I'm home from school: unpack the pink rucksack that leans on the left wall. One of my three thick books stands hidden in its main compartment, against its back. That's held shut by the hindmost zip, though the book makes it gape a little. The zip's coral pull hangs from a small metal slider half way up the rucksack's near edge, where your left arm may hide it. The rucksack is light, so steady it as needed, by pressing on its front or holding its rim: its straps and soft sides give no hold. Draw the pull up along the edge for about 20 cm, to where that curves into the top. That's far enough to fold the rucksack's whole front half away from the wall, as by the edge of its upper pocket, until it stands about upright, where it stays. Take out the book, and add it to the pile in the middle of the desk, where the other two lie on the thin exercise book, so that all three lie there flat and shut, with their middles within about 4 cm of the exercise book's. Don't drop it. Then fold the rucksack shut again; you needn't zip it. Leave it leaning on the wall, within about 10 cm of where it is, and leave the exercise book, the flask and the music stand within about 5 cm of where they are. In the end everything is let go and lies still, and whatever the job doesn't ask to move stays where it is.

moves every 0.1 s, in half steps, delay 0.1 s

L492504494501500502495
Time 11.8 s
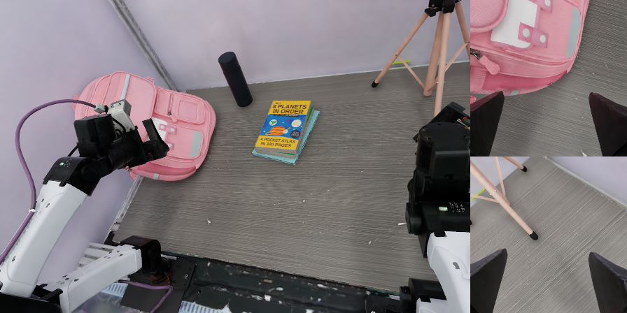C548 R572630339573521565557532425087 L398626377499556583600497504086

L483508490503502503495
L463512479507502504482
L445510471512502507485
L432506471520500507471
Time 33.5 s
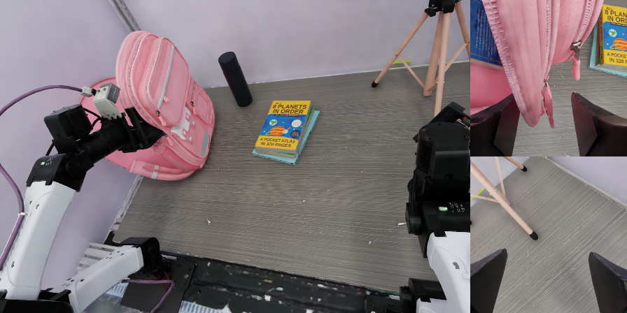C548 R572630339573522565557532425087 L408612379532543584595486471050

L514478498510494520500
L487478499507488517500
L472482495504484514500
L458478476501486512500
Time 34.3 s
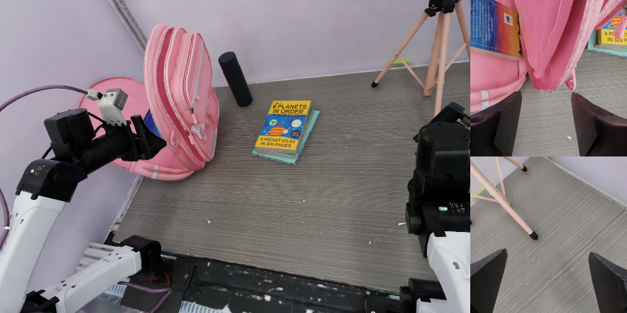C548 R572630339573522565557532425087 L410610369532547582594494467050

L417476470490504515493
L413488507486502516484
L427498528483506515488
L437504544485510512492
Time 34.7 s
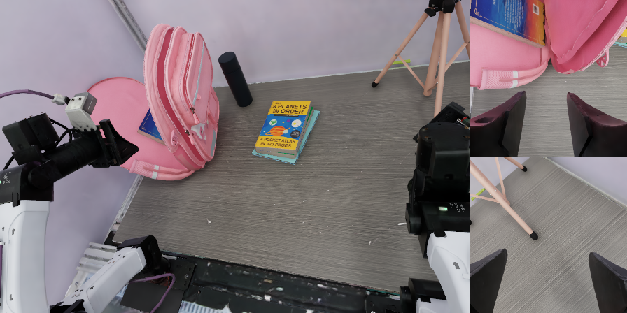C548 R572630339573522565557532425087 L395606365524551583597496475037

L454500537490510511500
L459500546494506510491
L462504558495504512491
L462504566495502512493
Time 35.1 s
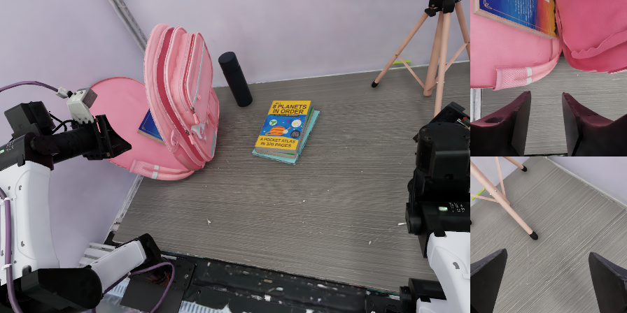C548 R572630339573522565557532425087 L389610372526560576596494472028

L460514581493500512492
L462518589493498514492
L462516591496498516494
L463516595496498518492
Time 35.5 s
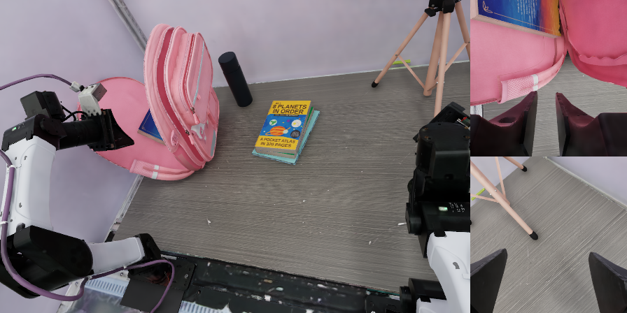C548 R572630339573522565557532425087 L386615380528566569595491471018

L462518597495496520493
L461518593495496520495
L463516587497496519500
L464512574498496517500
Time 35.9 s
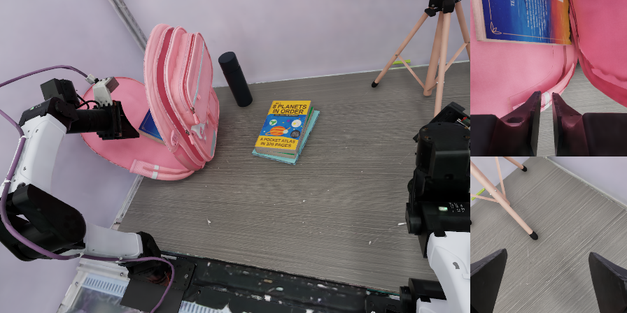C548 R572630339573522565557532425087 L384621394527573562595490470010

L467506563500496516500
L469502554502496516500
L471500547502498516500
L474498540502498514500
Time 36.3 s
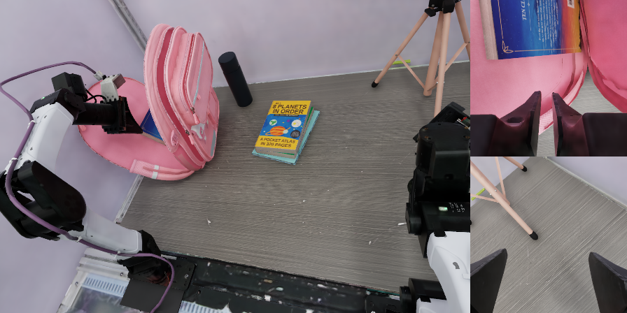C548 R572630339573522565557532425087 L383625401526576560595491470010

L475498538504498514490
L476500533502498514490
L477500531502498514500
L476500533502496514500
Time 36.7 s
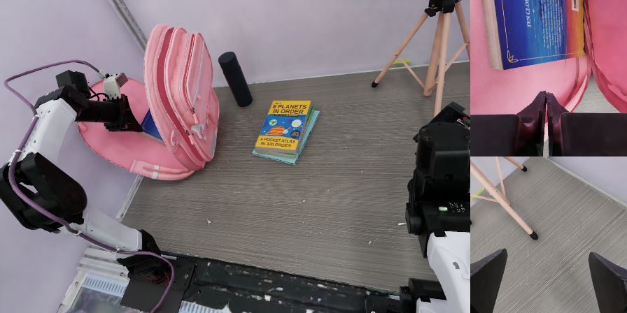C548 R572630339573522565557532425087 L382627404526577558595491470000

L477500529501496512500
L477498523503496512500
L479492520503496512500
L478490518506496513500
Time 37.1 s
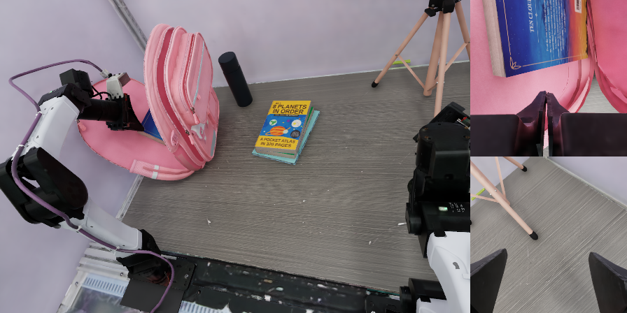C548 R572630339573522565557532425087 L382628406526578557595491470000

L478490518506496513500
L479492516505496511500
L481492515505498509500
L487494512504498507500
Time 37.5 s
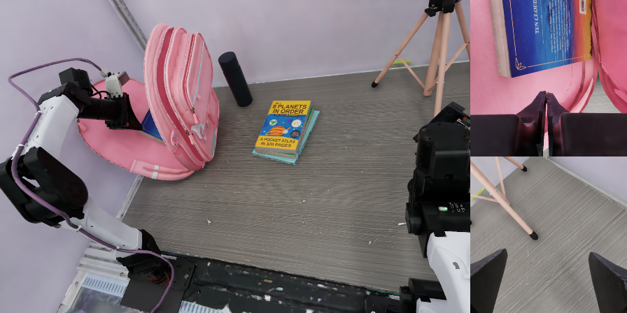C548 R572630339573522565557532425087 L380627407523578558595494471000

L491498506
L494500502
hold
hold
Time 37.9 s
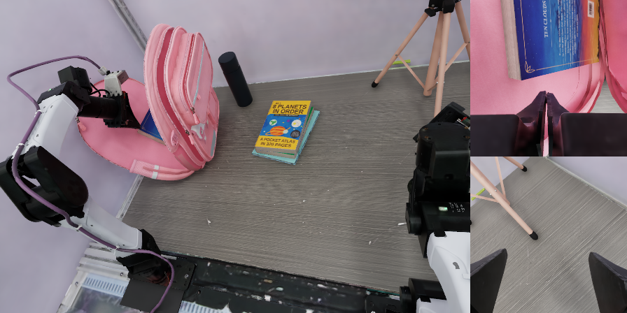C548 R572630339573522565557532425087 L379627409520578559596497471000

hold
L496502501493500498500
L491504505489500497500
L479510520481498497500
L469520525474496495500
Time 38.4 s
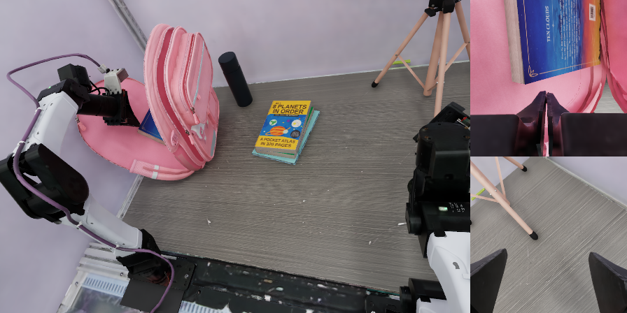C548 R572630339573522565557532425087 L378626411520578559596497471000

L462532535471494493500
L457538534472492495500
L468534519476494494500
L478532512481496497500
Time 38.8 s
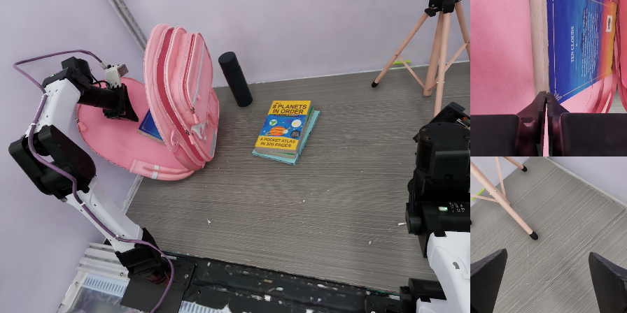C548 R572630339573522565557532425087 L372629421520583552596494474000

L485528504484496496500
L488524503489496497500
L495526495489496497500
L500526485491496496500
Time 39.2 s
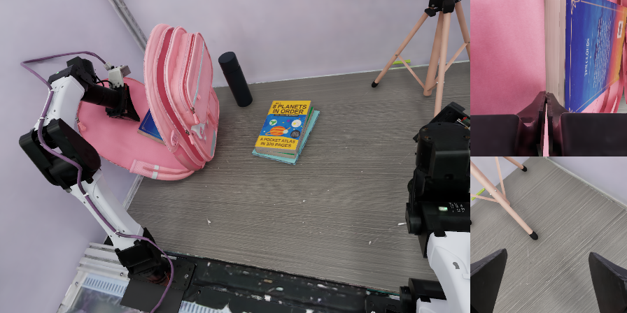C548 R572630339573522565557532425087 L371633425520585549596492475000

L504524482491496498500
L504522482493496498500
L505520482493496498500
L505514482495496497500
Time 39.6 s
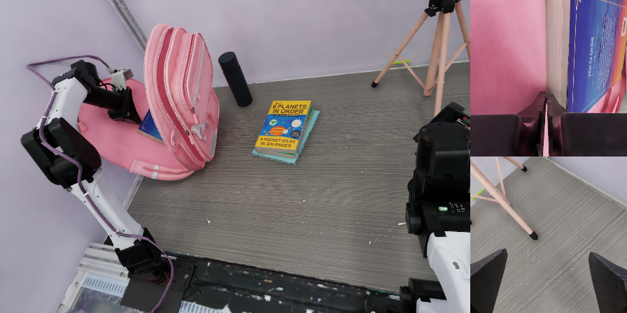C548 R572630339573522565557532425087 L371636424520586547596491475000

L507516481495496497500
L509516479493496498500
L511518478491496498500
L511518478491496498500
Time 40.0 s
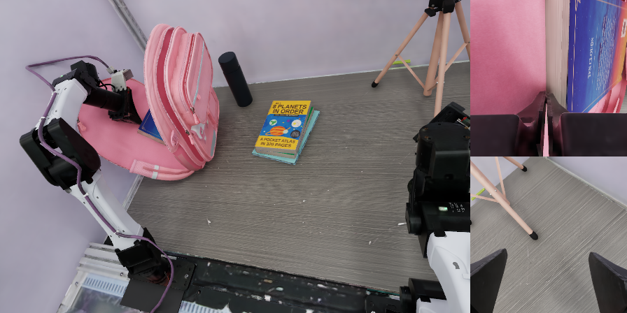C548 R572630339573522565557532425087 L371636424520585548596491475000

L511518478491498498500
L510518477491498498500
L511518478489498497500
L511518478489498497500
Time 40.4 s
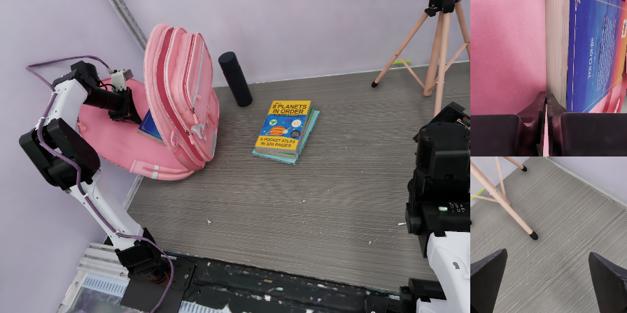C548 R572630339573522565557532425087 L371636424520585549597492475000

L510518477489496497500
L511518478489498497500
L511518478489498497500
L511518478488498495500
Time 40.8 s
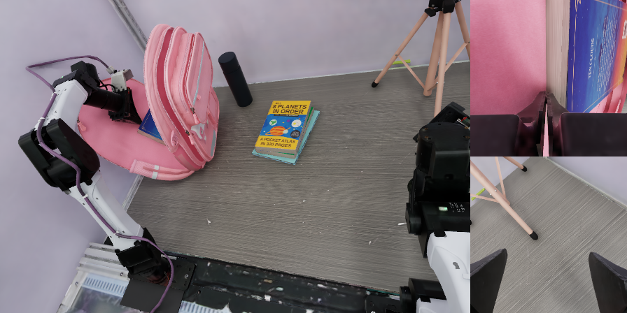C548 R572630339573522565557532425087 L371636424519585549597493476000

L511518478488498495500
L509516481488500495500
L510516483488500495500
L510516483488500495500
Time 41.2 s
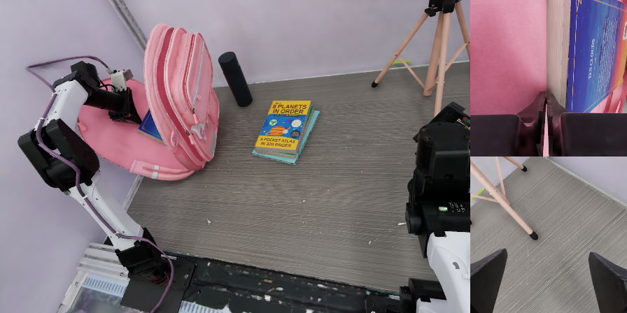C548 R572630339573522565557532425087 L371636424518585550597493477000

L510516483489500497500
L510514483489500497500
L508514483489500497500
L508514483491502496500
L508514483491502496500
L508514483491502496500
L508514483491502496500
L508514483491502496500
L508514483491502496500
L508514483491502496500
L508514483491502496500
L509512481488502495500
L511508478488502493500
L517502477487502489500
L522496475486502485500
L531490471484502477500
L539484469482502472500
L549476468481502462514
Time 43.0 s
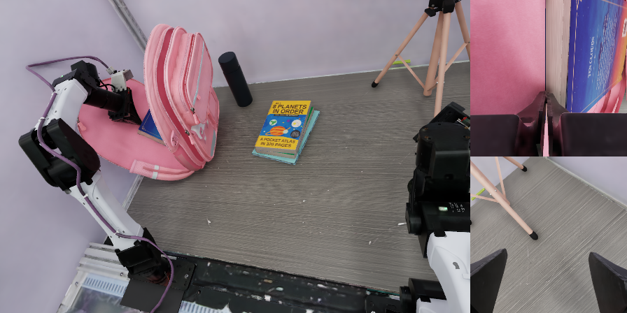C548 R572630339573522565557532425087 L371636423518586547597492477000

L558468468483502451508
L564462475484504440519
L573462478486506433510
L574464482487506429523
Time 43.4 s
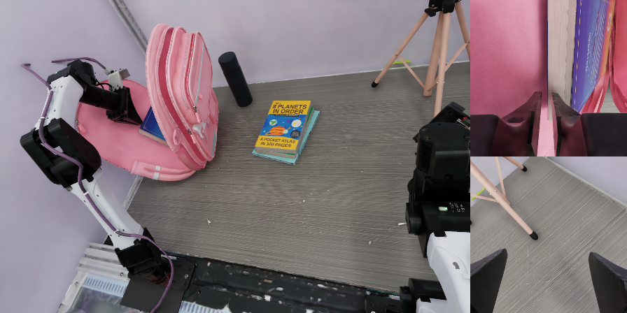C548 R572630339573522565557532425087 L372634421525587543596482480009

L578470483487506427516
L579474485488506426523
L578480489487506429514
L572486491489506437514
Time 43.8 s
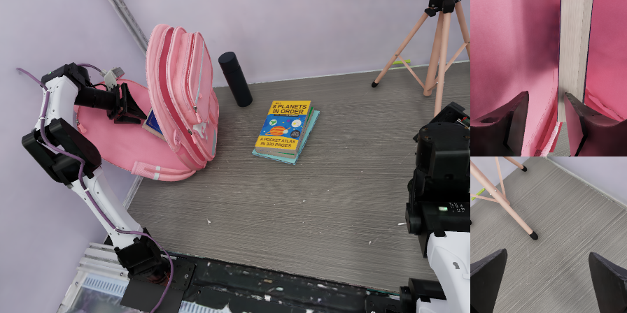C548 R572630339573522565557532425087 L379630419550578539587453483039

L561490494489504445506
L537496500495504464500
L523496502498504478500
L513494503502504485500
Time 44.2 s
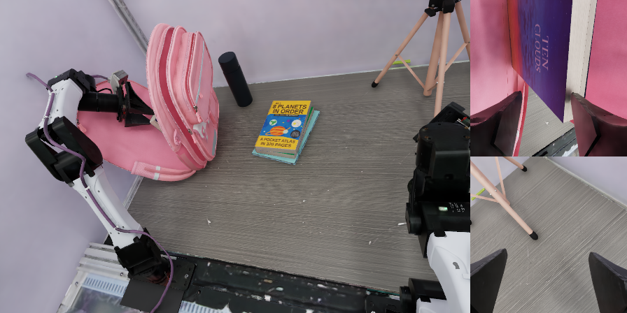C548 R572630339573522565557532425087 L388628416570564532570430488049

L507494504506504492500
L500486508509504495500
L492480515513504501500
L489478520515502502500
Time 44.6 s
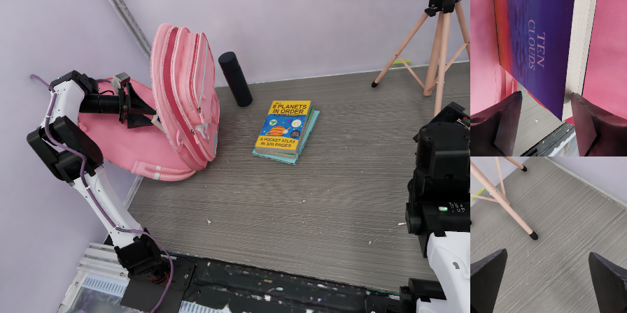C548 R572630339573522565557532425087 L390628415574561529566425492049

L486476525520502505500
L484476527524502506500
L484476527524502506500
L484478531527502507500
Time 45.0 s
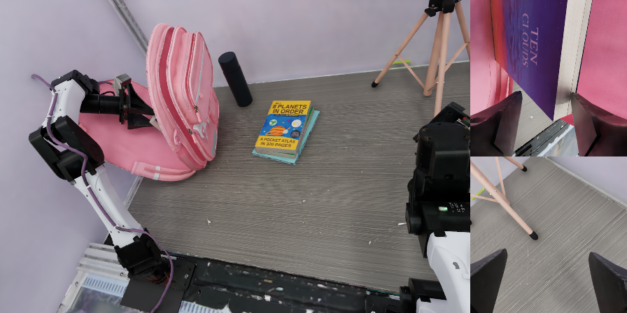C548 R572630339573522565557532425087 L390628414574561526565424495049

L484478531529502507500
L482478534529502507500
L484478533529502507500
L484478531527502507500
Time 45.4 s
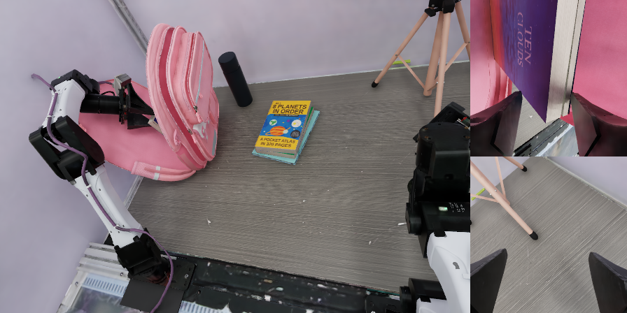C548 R572630339573522565557532425087 L390628414574562527565424494049

L488482524522502504500
L491486519517502502500
L493490512510500499500
L498494507506500498500
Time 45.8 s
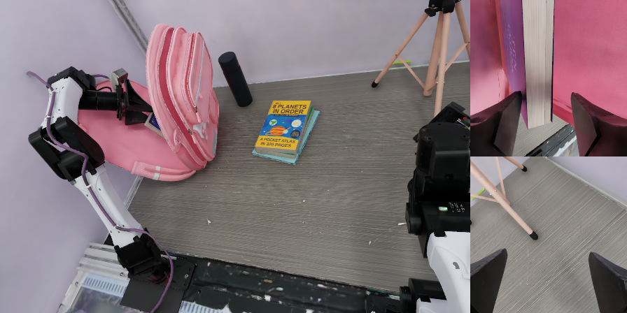C548 R572630339573522565557532425087 L389626417572562531567427487049

L501496504
L502496501
hold
hold
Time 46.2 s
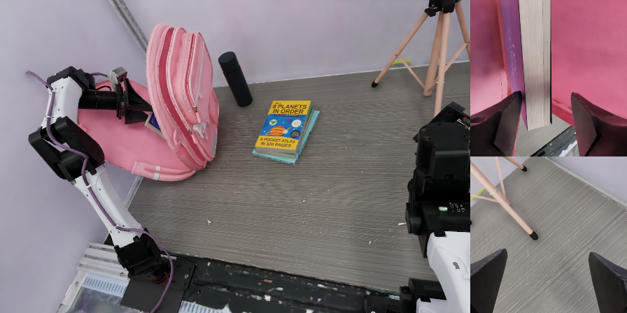C548 R572630339573522565557532425087 L389626418572561532568428485049

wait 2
L500506506504498507500
L496516516509498518500
L499524513511496532500
L502528506511496547500
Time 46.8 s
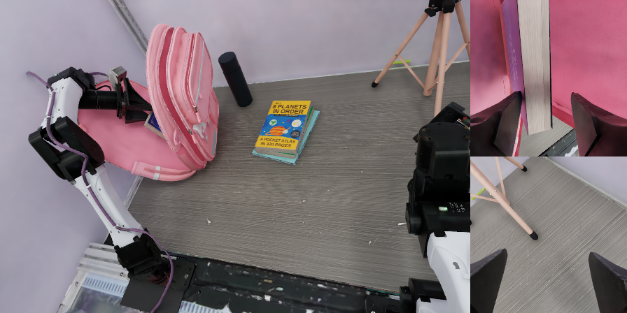C548 R572630339573522565557532425087 L388627420572561534568429483049

L509520495512496559500
L515508494515496564500
L518504489515496562500
L515508488511494557500
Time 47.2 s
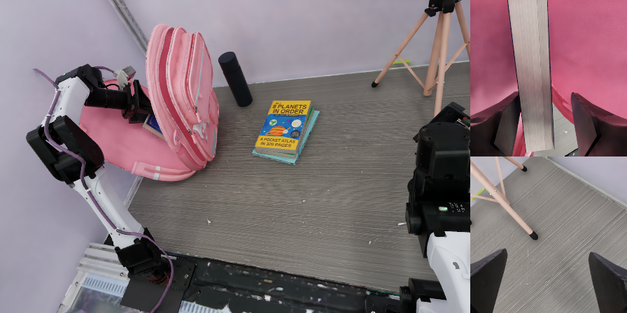C548 R572630339573522565557532425087 L391631420558573537581446478049

L511512489506494546500
L505516488503492534500
L499514488500492525500
L494512485498492517500
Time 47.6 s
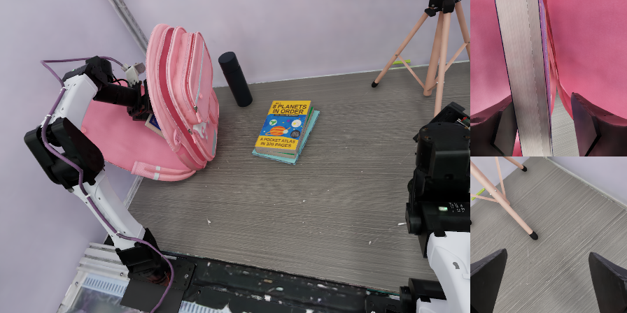C548 R572630339573522565557532425087 L394633419546580539589461475049

L492502488500492515500
L494498487501492512500
L494496487501494512473
L494494487501494512473
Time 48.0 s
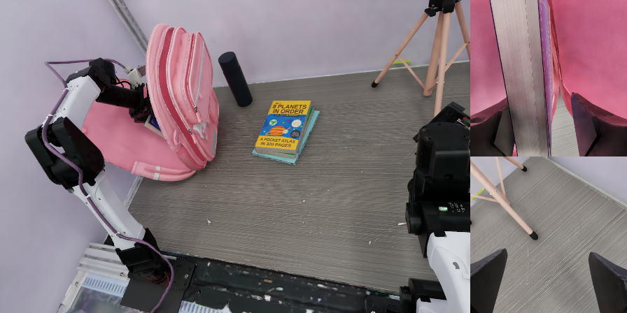C548 R572630339573522565557532425087 L394635419544581539590463476046

L496492486501494512480
L496492486501494512500
L496492486501494510500
L493494489498496509500
